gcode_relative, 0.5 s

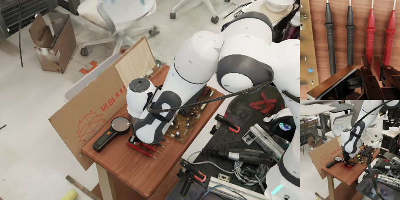R 512 203 24, 1 1 -100, -25 97 0, 17. Camera -7 684 1165, 43 -45 -78, -72 -70 0

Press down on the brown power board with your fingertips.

G91 G1 X21.8 Y-60.4 Z26.4 A0.1 B0.3 C0.1 S16.6
